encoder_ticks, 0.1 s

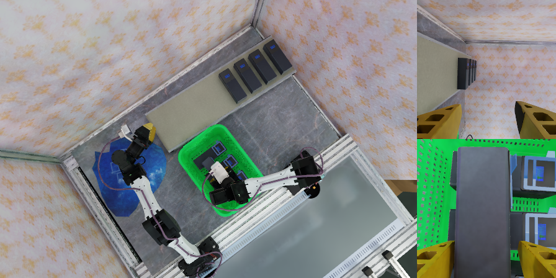R joints 67 99 72 -51 28 63, 213 -12 102, 49 -2 -87, 0 -100 2, 58. L joints -4 132 100 26 67 -86, 549 76 219, 26 -96 -5, 3 -4 100, 51. Camera 241 35 1424, 10 -9 -99, -66 -75 0
2807,3174,2871,1464,2367,2764,58,2002,3548,3189,2347,2813,1068,51

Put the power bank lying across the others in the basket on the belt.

2797,3179,2872,1484,2359,2755,57,2002,3548,3189,2347,2813,1068,52
